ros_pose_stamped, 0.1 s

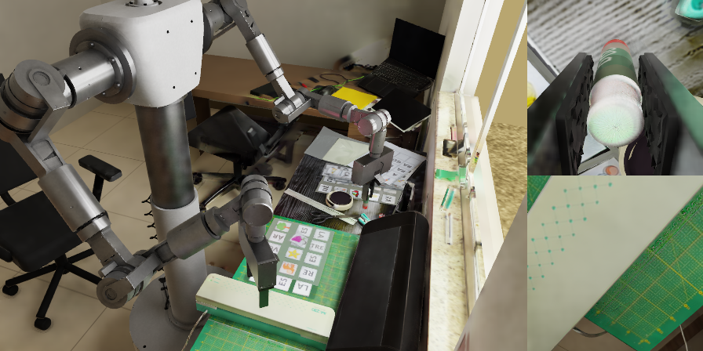R 414 -254 139, 1 0 -100, 65 -76 0, 94. L 592 352 59, -1 1 -100, -49 -87 0, 20. Base. Camera 691 -886 957, -31 76 -56, 92 38 0
right_pose: {position: {x: 0.4137, y: -0.2539, z: 0.1390}, orientation: {x: -0.938, y: -0.346, z: -0.005, w: 0.000}}
right_gripper: {position: 0.0938}
left_pose: {position: {x: 0.5918, y: 0.3525, z: 0.0586}, orientation: {x: -0.968, y: 0.251, z: 0.004, w: 0.003}}
left_gripper: {position: 0.0197}
base: {forward: 0.0000, left: 0.0000, turn_left: 0.000}

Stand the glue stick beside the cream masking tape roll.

right_pose: {position: {x: 0.4138, y: -0.2539, z: 0.1390}, orientation: {x: -0.938, y: -0.346, z: -0.006, w: 0.000}}
right_gripper: {position: 0.0940}
left_pose: {position: {x: 0.5919, y: 0.3524, z: 0.0586}, orientation: {x: -0.968, y: 0.251, z: 0.004, w: 0.003}}
